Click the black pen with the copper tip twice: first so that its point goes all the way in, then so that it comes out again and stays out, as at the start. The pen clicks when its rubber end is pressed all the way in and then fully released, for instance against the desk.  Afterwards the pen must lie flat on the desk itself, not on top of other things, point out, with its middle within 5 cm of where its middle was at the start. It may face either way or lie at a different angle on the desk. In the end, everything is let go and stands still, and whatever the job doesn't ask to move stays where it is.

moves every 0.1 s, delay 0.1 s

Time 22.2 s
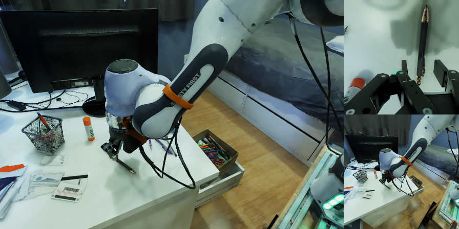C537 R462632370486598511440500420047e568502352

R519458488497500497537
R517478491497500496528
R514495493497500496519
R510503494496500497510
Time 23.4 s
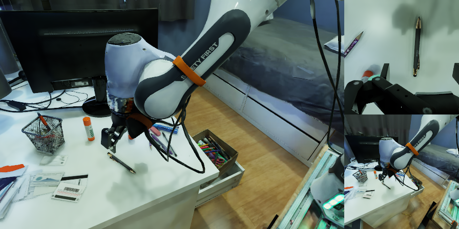C537 R467619366489599508440500420089e575493350

R498499501
R498499501
hold
hold
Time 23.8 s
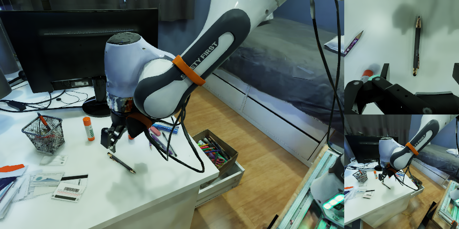C537 R467618366489599508440500420089e575493350

hold
hold
hold
hold
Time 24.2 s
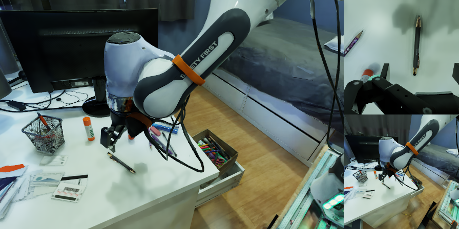C537 R467618366489599508440500420089e575493350

hold
hold
hold
hold
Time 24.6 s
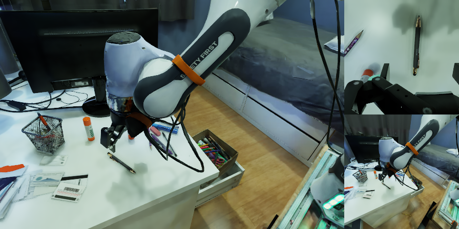C537 R467618366489599508440500420089e575493350

hold
hold
hold
hold
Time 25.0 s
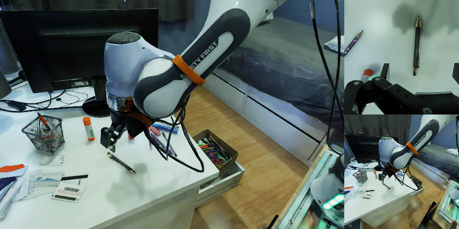C537 R467618366489599508440500420089e575493350

done
